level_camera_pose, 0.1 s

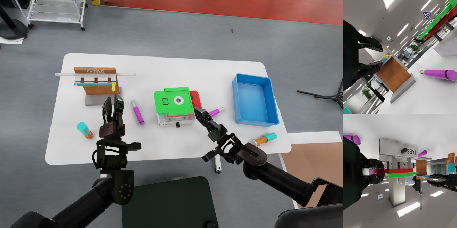R 236 734 353, -64 -2 76, 0 -100 -2, 8. L -128 657 347, -12 -1 99, -71 70 -8, 35. Camera 850, 15 91 40, 99 -16 0
R559683338436498576500400498008 L468664337488499599429570492035

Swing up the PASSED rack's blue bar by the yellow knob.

R559683338436498576500400498000 L468664337488499599429570492036
